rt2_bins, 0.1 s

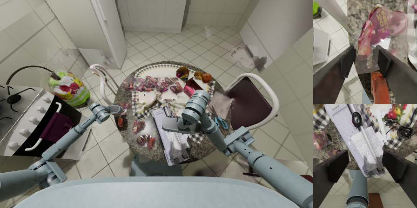R 337 -108 203, 14 -3 -99, -14 -99 1, 73. L 530 310 33, 34 1 -94, 12 -99 3, 45. Base. Head 0 60. Camera 173 -1 792, 50 0 -87, 0 -100 0

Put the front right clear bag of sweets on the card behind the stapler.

0 128 128 128 128 128 128 47 125 130 140 127 139 125 43 128 128 128 128 128
